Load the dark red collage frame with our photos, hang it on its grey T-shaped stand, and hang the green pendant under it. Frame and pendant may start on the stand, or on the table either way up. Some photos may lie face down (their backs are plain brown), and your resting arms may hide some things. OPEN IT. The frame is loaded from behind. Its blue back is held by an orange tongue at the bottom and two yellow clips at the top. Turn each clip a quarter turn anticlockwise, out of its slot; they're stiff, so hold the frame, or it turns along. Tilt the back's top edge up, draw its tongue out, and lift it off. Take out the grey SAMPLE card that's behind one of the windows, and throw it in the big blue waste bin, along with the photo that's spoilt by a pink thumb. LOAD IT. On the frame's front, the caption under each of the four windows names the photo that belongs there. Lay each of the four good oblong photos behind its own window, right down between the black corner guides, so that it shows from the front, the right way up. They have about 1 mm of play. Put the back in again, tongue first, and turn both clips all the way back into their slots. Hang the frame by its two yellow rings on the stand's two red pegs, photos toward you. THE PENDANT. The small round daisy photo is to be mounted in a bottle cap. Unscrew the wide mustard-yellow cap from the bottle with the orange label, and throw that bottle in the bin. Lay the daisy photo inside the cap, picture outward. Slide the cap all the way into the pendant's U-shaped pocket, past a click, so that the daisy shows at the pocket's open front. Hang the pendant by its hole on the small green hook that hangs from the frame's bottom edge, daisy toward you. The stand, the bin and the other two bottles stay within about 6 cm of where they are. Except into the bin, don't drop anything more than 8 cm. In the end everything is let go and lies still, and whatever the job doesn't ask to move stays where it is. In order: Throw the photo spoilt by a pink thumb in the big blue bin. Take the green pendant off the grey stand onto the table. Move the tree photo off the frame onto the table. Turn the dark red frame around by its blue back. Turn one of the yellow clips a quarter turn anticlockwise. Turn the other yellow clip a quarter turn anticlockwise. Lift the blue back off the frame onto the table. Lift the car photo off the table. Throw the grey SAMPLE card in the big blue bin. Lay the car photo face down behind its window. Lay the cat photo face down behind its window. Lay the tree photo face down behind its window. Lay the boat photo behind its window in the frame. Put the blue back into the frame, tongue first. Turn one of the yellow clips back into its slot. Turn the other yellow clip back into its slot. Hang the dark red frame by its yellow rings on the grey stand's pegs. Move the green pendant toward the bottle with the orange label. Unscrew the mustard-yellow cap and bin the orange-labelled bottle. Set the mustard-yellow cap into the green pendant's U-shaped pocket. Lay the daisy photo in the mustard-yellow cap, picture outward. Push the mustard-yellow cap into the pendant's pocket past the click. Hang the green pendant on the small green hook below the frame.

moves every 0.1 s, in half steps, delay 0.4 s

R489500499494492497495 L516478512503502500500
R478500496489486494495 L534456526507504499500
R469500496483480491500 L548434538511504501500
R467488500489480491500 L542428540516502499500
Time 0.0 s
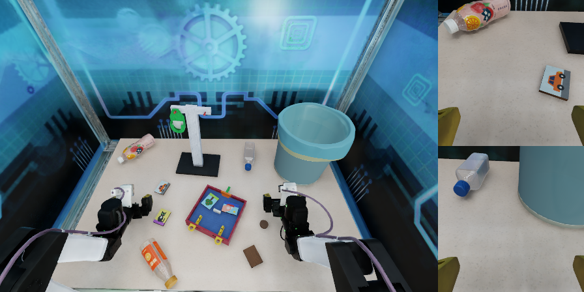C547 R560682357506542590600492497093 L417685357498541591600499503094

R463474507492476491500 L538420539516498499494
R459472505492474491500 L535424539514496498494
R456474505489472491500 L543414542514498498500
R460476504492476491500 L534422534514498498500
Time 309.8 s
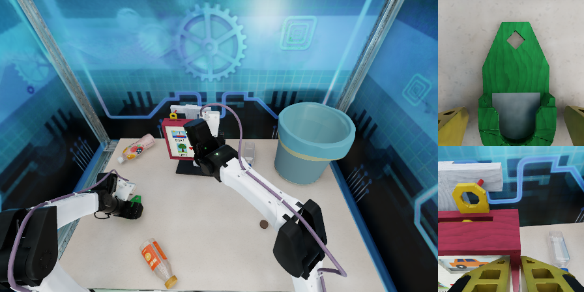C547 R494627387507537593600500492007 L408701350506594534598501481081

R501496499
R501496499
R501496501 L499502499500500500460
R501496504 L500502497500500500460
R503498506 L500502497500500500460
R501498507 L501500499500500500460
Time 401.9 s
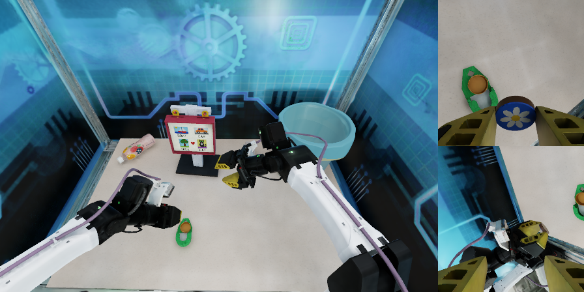C547 R500629342414548513543585469046 L467664326553578533584457468032

L496552514467480541490
L494554511465480539490
L494554508464482541490
L493552504470484535490
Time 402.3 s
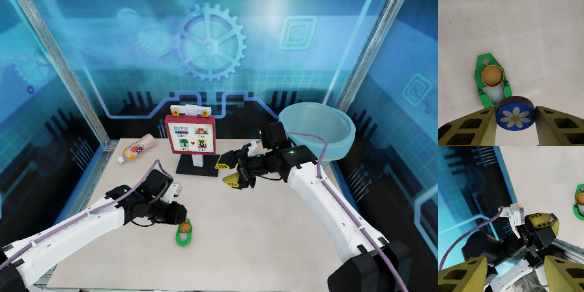C547 R500629342414548514543585469046 L467673329534592522594470482032

L490546498476488530490
L488538492480490526490
L492524494486494518490
L496520496491496514490
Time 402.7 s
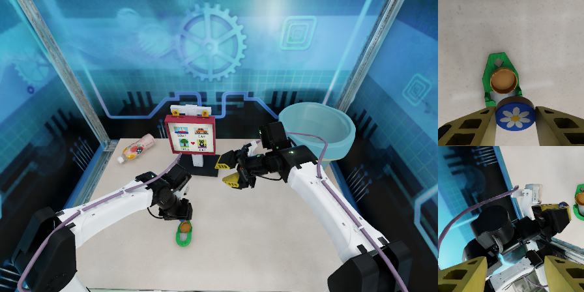C547 R500629342414548514543585469046 L468683333516598508599485494032

L496518493494498508490
L497520494495500507490
L497522494495500507490
L497528494495500507490
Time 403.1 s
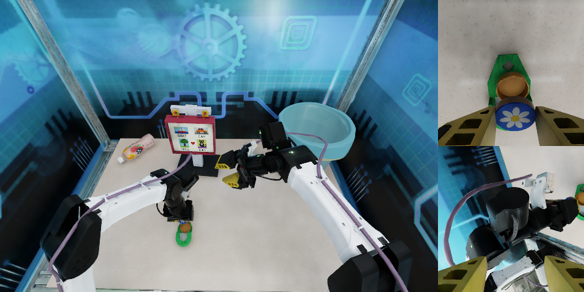C547 R500629342414548514543585469046 L467689333506600500600494500032

L497534494495500507490
L499532496497500506490
L500526497497500506490
L501520499
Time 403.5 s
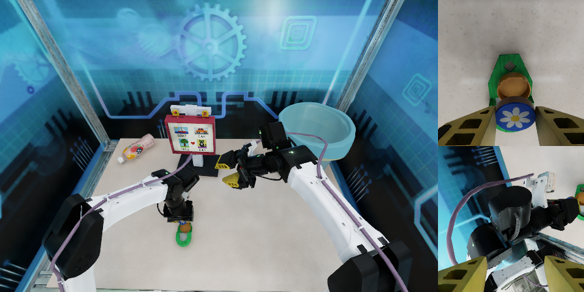C547 R500629342414548514543585469046 L467690333505600499600495500032

L501518499
L501516499
L501516499
L500514500
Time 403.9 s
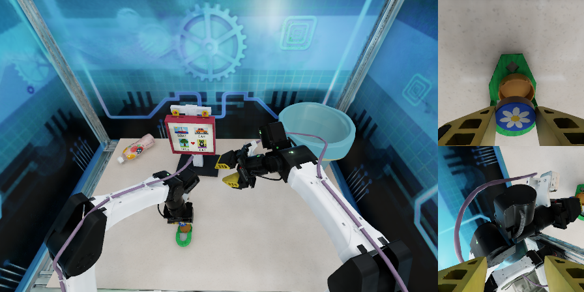C547 R500629342414548514543585469046 L466692333505600498600495501032

L500508500
hold
hold
hold
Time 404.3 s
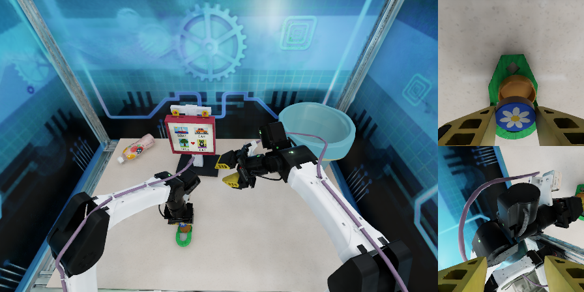C547 R500629342414548514543585469046 L467694332503600497600497501032

hold
L503504500
L504508499
L507510499
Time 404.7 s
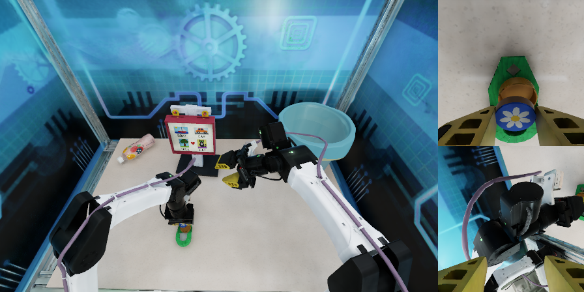C547 R500629342414548514543585469046 L466694332503600497600497501032

L507514499
L504510499
L501508499
L499504499
L499504499
L497504497
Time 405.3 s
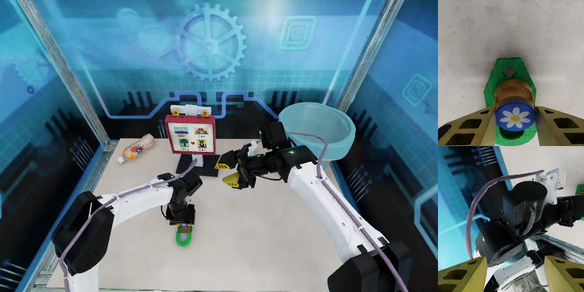C547 R500629342414548514543585469046 L468696332503600497600497500032

L497504497
L497504497
hold
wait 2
L499504499
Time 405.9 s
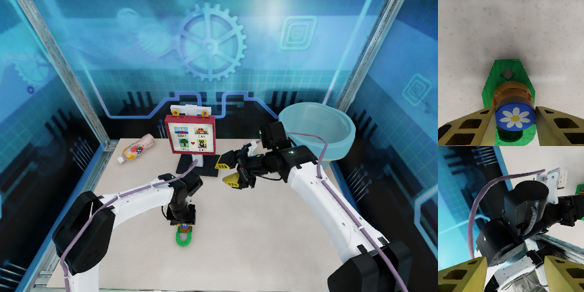C547 R500629342414548514543585469046 L468696332503600497600497500032

L500506497499498501490
L499510496
L500510497497498503490
L500510497
L500508497497500503490
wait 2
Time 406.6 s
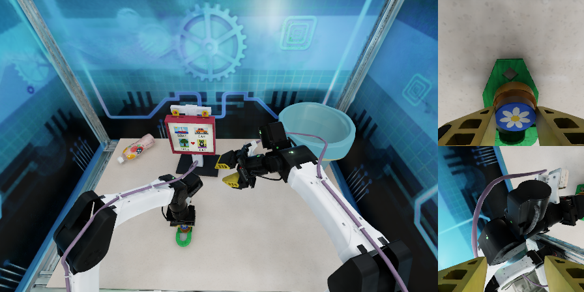C547 R500629342414548514543585469046 L467697332502600496600498501032

hold
hold
L501498501500502500514
L501498501500500500511
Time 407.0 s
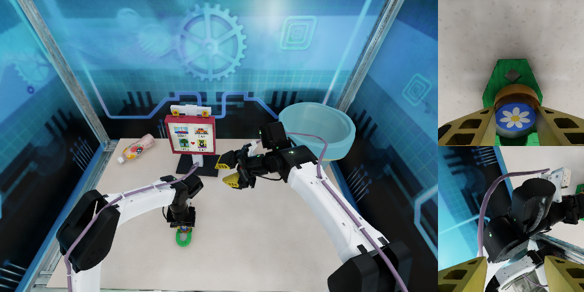C547 R500629342414548513543585469046 L467699331501600495600499502032

L501498501500500500510
hold
L501496501
L501496501
L501496501
L501496501
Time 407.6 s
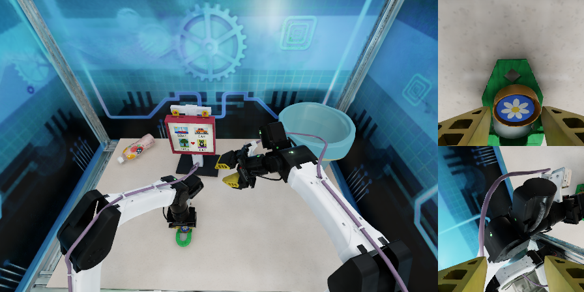C547 R500629342414548513543585469046 L467699331501600495600500501042

L501496501
L501496501
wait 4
L501490501501500499500
L501482504503500497500
L501468504504502496500
L503456503506502495500
L499454496507518496500
L496456490509534495500
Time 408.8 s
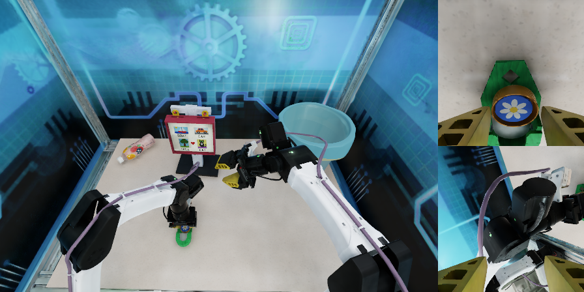C547 R500629342414548513543585469046 L468699332501600495600499501042

L495460486510550493510
L492468483510558496510
L488480478507562499513
L488488481507564499508
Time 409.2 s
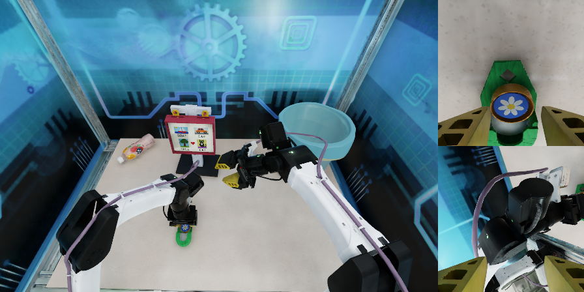C547 R500629342414548513543585469046 L468696332502600497600498498042

L491490484506564497512
L492488488506564497509
L496486493507566496512
L496486493507566496508
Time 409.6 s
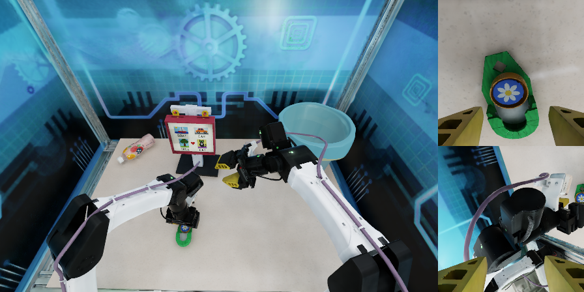C547 R500629342414548513543585469046 L468693331503600499597497476057

L496488493507566496512
L496488493507566496508
L496490493507566496511
L497492494509566498507
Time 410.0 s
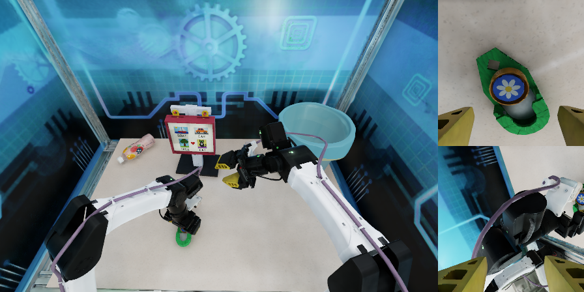C547 R500629342414548513543585469046 L468693329502600499585498447074

L499492493510568496509
L500492494510568496506
L502492496510566493500
L504492499510566493500
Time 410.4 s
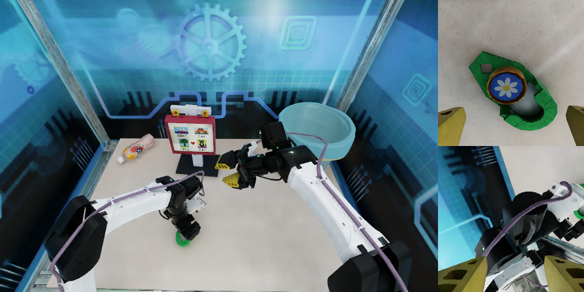C547 R500629342414548513543585469046 L467694329502600499570498428086

L504496499510566493500
L506496497510566493500
L507498496510566493500
L509496498510566493500
